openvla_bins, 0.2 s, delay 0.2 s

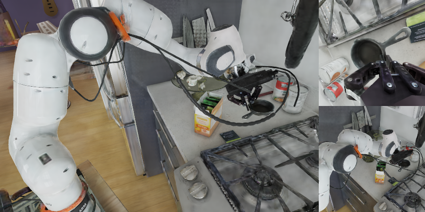R 366 3 782, 47 76 46, -88 35 32, 8. Camera 576, -10 -83 -55

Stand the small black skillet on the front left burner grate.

128 128 128 128 128 128 1
